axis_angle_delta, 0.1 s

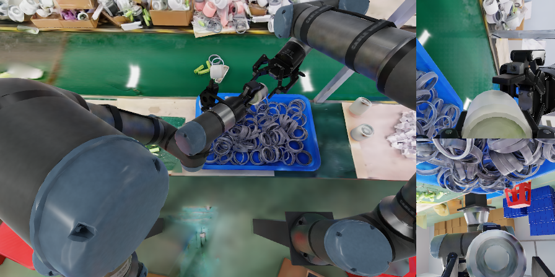R 451 -165 204, -68 66 -32, -71 -70 6, 76. L 442 -155 201, 67 -67 -32, 26 -20 95, 56. Camera 69 3 747, 36 0 -93, 1 -100 0

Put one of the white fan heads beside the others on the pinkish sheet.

right position: -1.3 1.1 -0.5; rotation: 0.31 0.61 -0.73 0.1; gripper: 7.6
left position: 0.0 0.0 0.0; rotation: -0.42 0.54 0.73 0.1; gripper: 1.6
